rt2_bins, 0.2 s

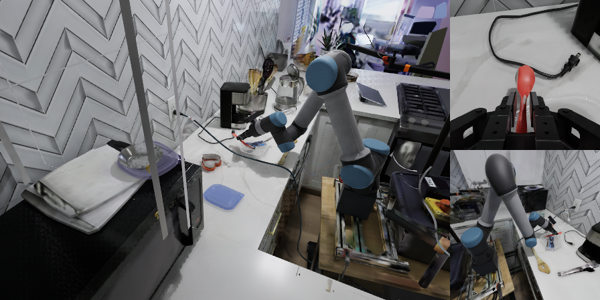R 630 -29 75, 74 -18 -65, -23 -97 0, 15. Camera 159 1153 875, 35 -74 -57, -90 -43 0

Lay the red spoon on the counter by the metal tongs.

0 132 129 144 128 128 128 255
